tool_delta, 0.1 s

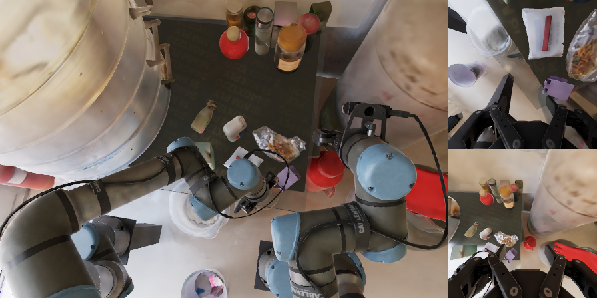R 231 752 205, 9 88 46, 99 -3 -15, 88. L 50 1069 80, 20 98 -9, 67 -6 74, 87. Camera 1681, -7 97 22, 100 8 0

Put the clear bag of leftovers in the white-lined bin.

L539578504496494474501
